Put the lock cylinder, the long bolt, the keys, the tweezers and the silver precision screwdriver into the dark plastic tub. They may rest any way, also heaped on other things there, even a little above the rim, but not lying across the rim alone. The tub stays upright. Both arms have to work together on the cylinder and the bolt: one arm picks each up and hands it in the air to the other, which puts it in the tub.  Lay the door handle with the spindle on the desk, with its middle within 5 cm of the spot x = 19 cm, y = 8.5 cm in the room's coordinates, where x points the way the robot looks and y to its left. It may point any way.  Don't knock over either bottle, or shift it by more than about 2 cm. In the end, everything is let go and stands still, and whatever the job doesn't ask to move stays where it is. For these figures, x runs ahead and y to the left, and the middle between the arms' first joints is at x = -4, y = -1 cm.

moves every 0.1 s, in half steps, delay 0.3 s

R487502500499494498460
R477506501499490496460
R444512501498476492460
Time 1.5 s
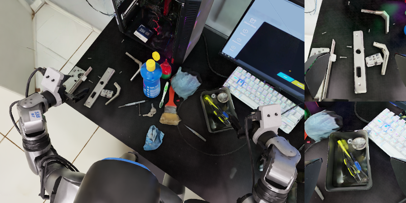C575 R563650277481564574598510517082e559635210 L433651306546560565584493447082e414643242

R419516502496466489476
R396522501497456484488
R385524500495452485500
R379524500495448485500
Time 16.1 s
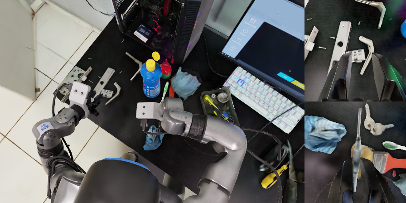C575 R503669277484599501511501599007e541619254 L449660298531564571593496464025e421651239

R598498524496554499493 L582532453492484496500
R597500522496554499493 L572530461496484499500
R598498524497554499493 L566530463496486501500e551526495
R597500522496552499493 L554530471497488503500e539520490
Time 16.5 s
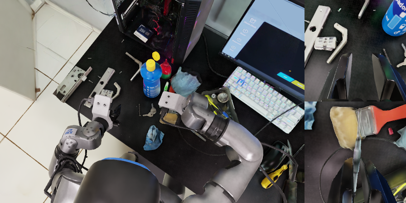C575 R521669280487599503542502591007e549618249 L464665289524567570596491475025e424655236

R600500523495552497493 L547528475499490503500
R595502523497550497493 L535530485498492501500
R594500521498548494493 L525530492499494503500
R577512518499538496493 L516522497
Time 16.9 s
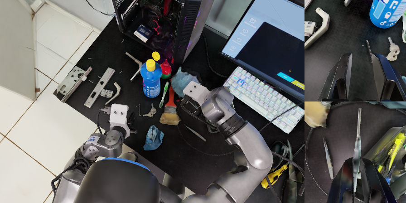C575 R535669283490599504566504575007e552616245 L473669284518568571598492483025e433659235

R564524516498530494493 L514514498e522508483
R538542509499518496493 L511508496e520508483
R528550504499510496493 L508504498
R515542502 L508500498
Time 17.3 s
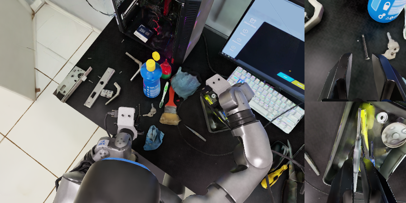C575 R551670286492600504586505551007e551616246 L477675283513569571599493489025e438662232

R511528503 L509500495
R507514502 L509500495
R504506501 L509498495e512504492
R504502501501500497514 L506500494e512504492
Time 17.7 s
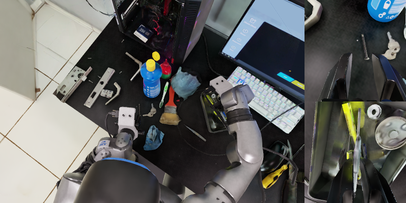C575 R555677287493600503589505546007e549620248 L477675283512569571599493489025e440662230

R504502499499500498514 L503498497
R504502499499500498511
R504502499
R504504499
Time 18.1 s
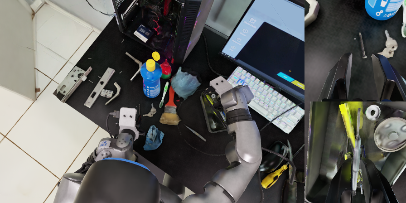C575 R555678287493600504589505546014e549621248 L478676282514569571599493488025e441663229

R502502499
hold
hold
hold
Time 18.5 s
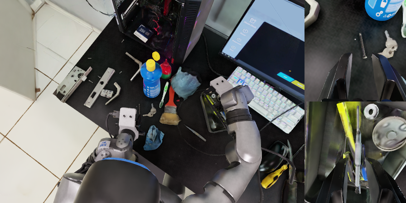C575 R555678287494600503589504546020e549621248 L478675282514569571599493488025e441663229

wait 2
R500492500 L505516511498502501500
R500482500 L508532520496502499500
R500464500 L507544523494502502500
R502454499 L505540517494500502500
R500456500 L504532513e508502500
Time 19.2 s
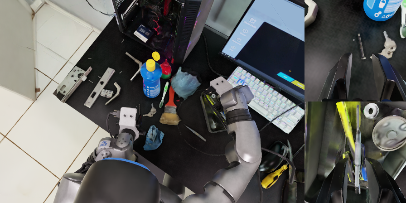C575 R555678287494600503589504546020e549620248 L479676283515569571599492487025e441663229

R501472497 L503520510e510502497
R502476499 L499516509
R502478499 L497516505499500503500
R503476501 L499514504
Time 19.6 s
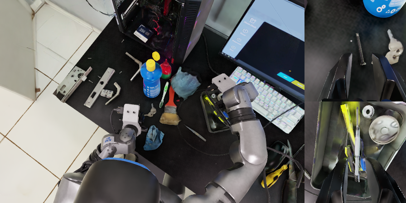C575 R556672287494600503589504546020e550617248 L480682286515571569599492486025e441663230

R502478499 L499512504
R504480499 L499512504
R502480499 L501510504
R503480501 L501510504
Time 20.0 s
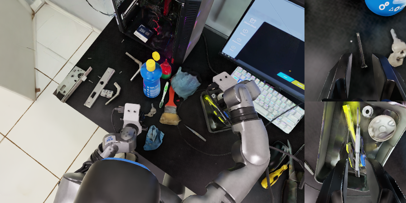C575 R555668287494600503589504546020e550615247 L480685287515572568599492487025e442663230

R503484501 L499506503
R504490499 L498506501
R504494499 L497506499498502501475
R503496501 L497506499498502501475
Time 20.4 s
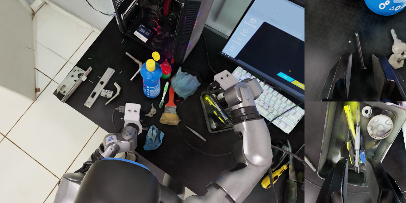C575 R555666287494600503588504546020e551613247 L481686288515571568599491487025e442663230

R501496502 L499506498498502501489
R501496502 L497506499499500503495
L497506499499500503495
L497506497497500503495
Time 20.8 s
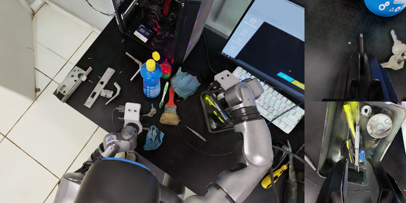C575 R556665287494600503589504546020e551613247 L481686288516571569599491487005e442663230

L499504496
L499504496
L499504498
L499504498
L499504498
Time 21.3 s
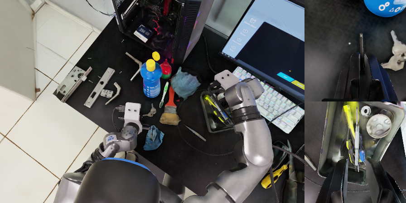C575 R556665287494600503589504546020e551613247 L481686288516571568599491487005e442663231

L497504499
L497502499
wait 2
L499504498
L499504498
L499502498
L496492493
L492482488
L490460476
L491440471503502495495
L508432479511508488495
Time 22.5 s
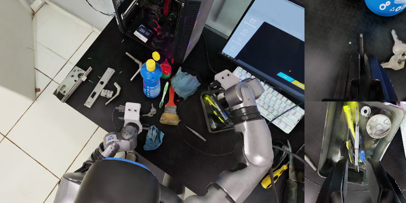C575 R556665287494600503589504546020e551613247 L480686287515572568599492487005e442663230

L521438485515512487495
R497498497504504507506 L548450493520522483495e511502495
R492496494508508512506 L568456497525530480495e501500497
R478492484516518531500 L584458501530536476495
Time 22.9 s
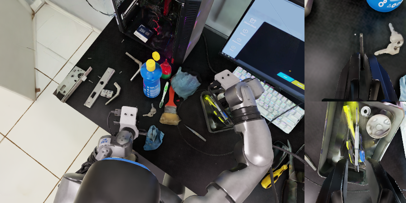C575 R556665287494600503589504546020e551613247 L478680283515573567599494485005e442663229

R464488478522524543500 L589458502533538473495
R453480477528530556500 L594454500535540470495
R443470480534532561500 L596456499535540470495
R442462482539534563500 L596454499535540470495
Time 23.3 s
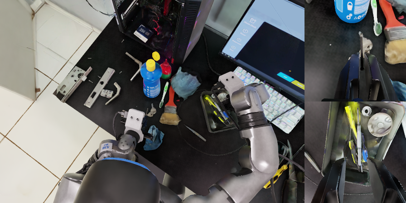C575 R556664285486599510592509539025e554614242 L489674281535562570593487465005e442663229

R445452486543534564500 L594454498533540471495
R451444490545534563500e507556410 L591454497533540471495
R453446485542534562500e494558408 L591454497533540471495
R454444487544534560500 L583456497533538473495
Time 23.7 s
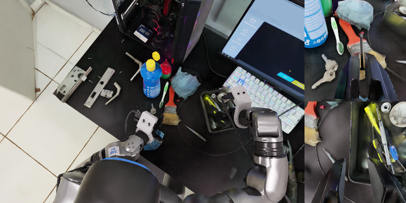C575 R549664278460586531591536520025e560623228 L505670280560543567579483441005e439662233

R457444488543534558500 L578456494530536474495
R463456495535528546500 L563458495526528477495
R465466503528522537500e467542454 L553460496521524479495
R469484510517512522500e478524477 L535466499518516484495
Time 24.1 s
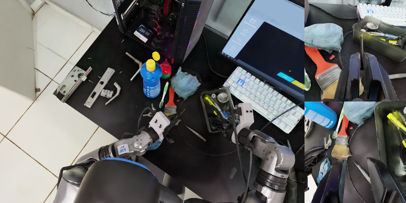C575 R542660274444563554579560511025e560633213 L518666280577527558563484424005e441661238

R474496512508506512500 L527468500515512487495
R480500508504500507500 L516470499511506488495
R485500500 L510468499507504489495
R490500495 L506470500506502492495
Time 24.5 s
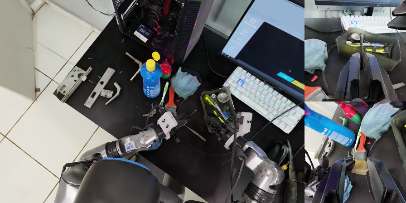C575 R536655275443539573566574512025e553642205 L527664279587515547549487414005e444661242

R492500494 L506470500506502492495
R492502494 L506470500506502492495
R492502494 L506468500505502490495
R494500495 L504474501506502492495
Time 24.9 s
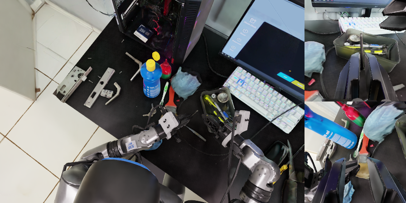C575 R535655277443537573565575513025e553643206 L528664279588513546548488413005e445661242

R497498497 L503482501505500494495
L501490502
L501496502
hold
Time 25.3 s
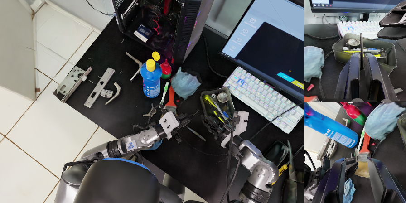C575 R534655276442536573564576513025e552643205 L528661279588510546547488412005e445660243

hold
hold
hold
R492502509501498497500
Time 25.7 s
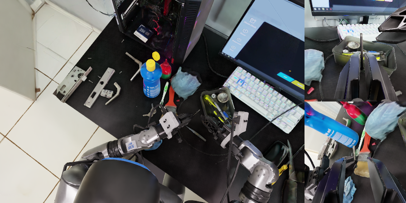C575 R534655276442536573564576513025e552643205 L529660279589508546546489412005e445660243

R486506517503496495500
R479512526504496492500
R477518528501496491500
R481518525500498494500
R485516519
R492514513
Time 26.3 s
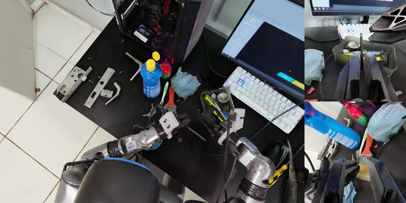C575 R531656279441536572565575516025e552644207 L529660279588508546547489412005e446660243

R495508510
R500506506
R501504504
R501504504499500498474
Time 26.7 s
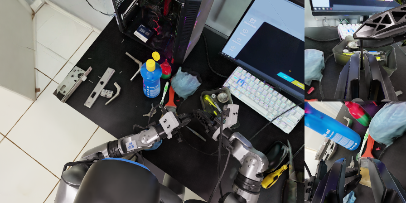C575 R528658281441536572565574517025e551646210 L529660279588508546547489412005e446660243

R499502504501500497474
R501504504501500497487
R496500501502498499495
R496500501500498500495
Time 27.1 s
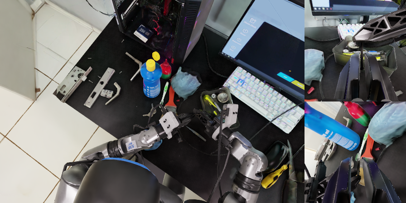C575 R529658282441537572566574516009e551646210 L529660279588508546547489412005e446660243

R498500501500500500495
hold
hold
hold
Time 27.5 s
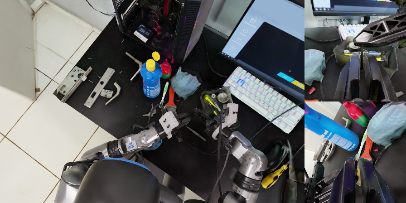C575 R529658282442537572566573516005e551646211 L528660279588508547547489413005e446660243

hold
L501500497500502500519
L501500497500502500519
L500500500500500500514
L497500503
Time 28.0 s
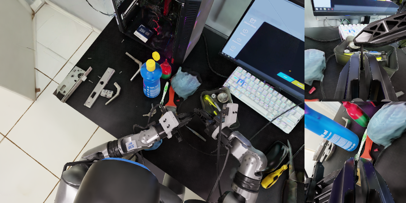C575 R529658282442537572566573516005e550646211 L528660279588508546547489412007e446660243

L497500503
hold
hold
L484498495
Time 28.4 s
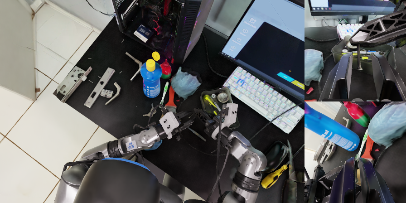C575 R528658282441537572566573517005e550646211 L529660279589508545546489412023e445660242

L469496489
R508496493499498498495 L442496489500504506519
R514494485 L424496490500510515519
R521498485493494490495 L409498510498518528510
R524500488487492485495 L407502525497522537500
R530510497478484471495 L401508539497524543500
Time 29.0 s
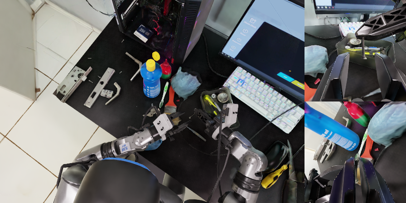C575 R529658281441537572566573517005e551645211 L521661277589511545546491412036e439659242

R532520501470478463495 L399508540497526543500
R538532501462474453495 L396508543497526543500
R543540497457474450495 L393508548497524545500
R548544493454476447495e516418566 L391510553497522545500
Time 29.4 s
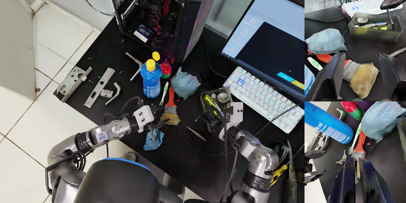C575 R533658280441550564574566517005e556639214 L504662281589533532534500406041e424649247

R553544494454476447495e507420569 L387512554498522547500e481444514
R554544492456476447495 L383514555500522548500e490456514
R556546491455476445495 L380512558503522549500
R560544490458480446495 L376510560503520549500
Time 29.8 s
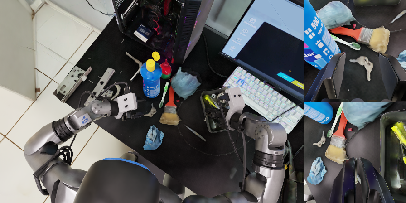C575 R539661282450577540587546520005e560626227 L486665288581557516515505401041e416635252

R556538493464482451495 L375514556501520550500
R548546493471486461495 L374516554501520550500
R544550499479488467495 L378514553500520548500
R534550502488494476495 L396520543500516540500
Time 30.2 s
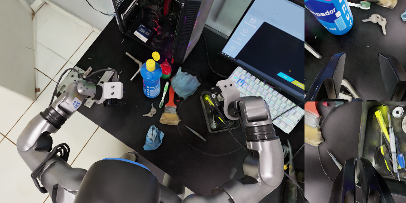C575 R545666281470595513593526527005e557617239 L468667296563577503496507400041e416628256

R528544508497498484495 L412526534500512534500
R519530509501500491495 L440526523500504521500
R516520510504500492495 L463522516502500512500
R514506510504500492495 L480508510504496505500
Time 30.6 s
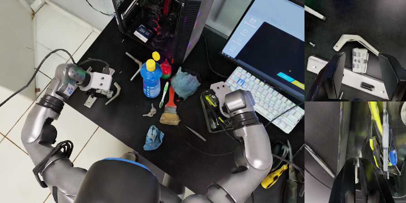C575 R549674280483599498594517531005e552617245 L453670303543590497481505402041e419626260

R511500509504500492495 L488498510
R512494511505500494514 L490494509
R511494509503500495514 L488492510502494499500
R511494509503500495510 L490492507502494499500
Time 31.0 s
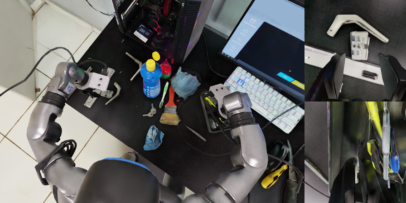C575 R550680280485599498594515531005e551620245 L446676305534594494476502403041e422627262

R511494509502500493500 L490492509502494499500
R507494508 L494492508
R504496505 L495492506
L497496503
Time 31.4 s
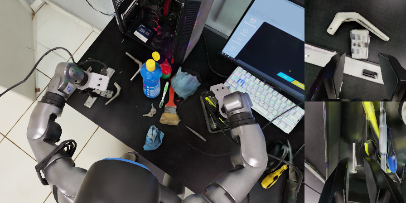C575 R551680280486599498594514530017e551620246 L446676305533594494477503403041e421627262

hold
hold
hold
hold
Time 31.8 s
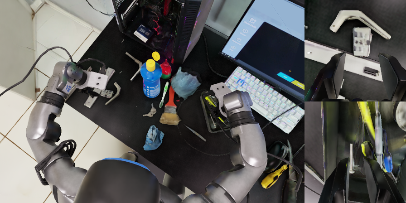C575 R551679281487599499594512531017e551619246 L445675306534594496478504402041e421627262

R501492502 L504516499
R500484506 L508532498
R503470510 L510542497
R505464511 L507540496
R505466509 L505534496
R508480504 L503524497
R506486500 L501520497
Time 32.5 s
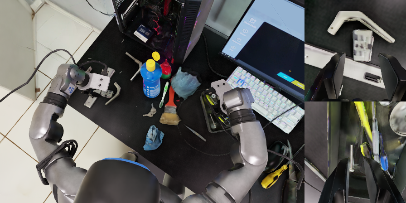C575 R551675283487599499594512532017e550618247 L446679306535594496479504402041e422629262

R505484503 L501518496
R502482506 L501518496
R504484505 L501518496
R503488503 L501516496
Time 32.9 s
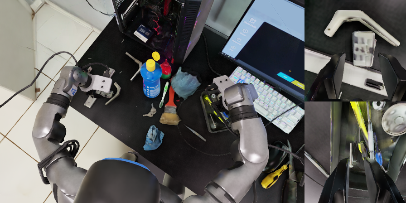C575 R552671284487599499594513531017e549615248 L447682306535594497479504402041e423630263

R503488503 L501516496
R503488503 L501514496
R501492504 L501512496
L500510494
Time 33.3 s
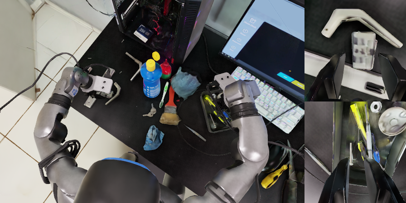C575 R552668285487599499594513531017e549613249 L447684306535594497479504402041e424631263

L500508494498502501460
L501508496498502501460
L501504497500502500472
L501504497498502501472
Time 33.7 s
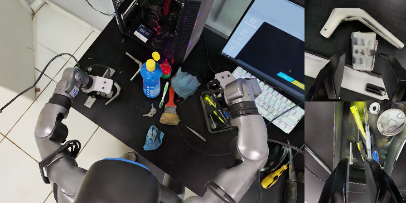C575 R552666286487599499594513531017e548612250 L447685306534594496479504402035e424631263

L501504497498502501472
L501504497
L501504497
L501504497
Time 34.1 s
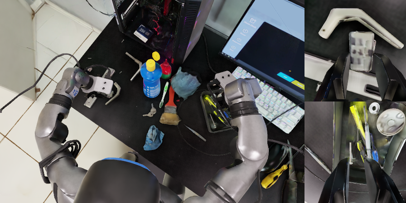C575 R552666286487599499594512531017e548612250 L447685305534594496478504403029e424631263

hold
L499504498
L499504498
L499502498
L501502496
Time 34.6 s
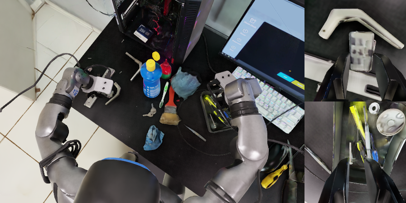C575 R552666286487599499594512531017e548612250 L447685305535594496478504403029e425631263

L501504497
L499504498
L499504496
hold
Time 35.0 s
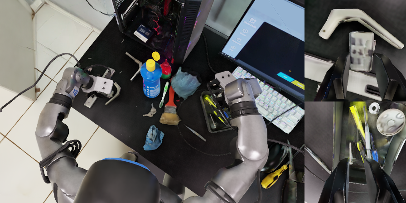C575 R552666286487599499594512531017e548612250 L447685305535594496477504403029e425631263

hold
L501490496
L505478494
L514454491502500499490
L524430495505500496490
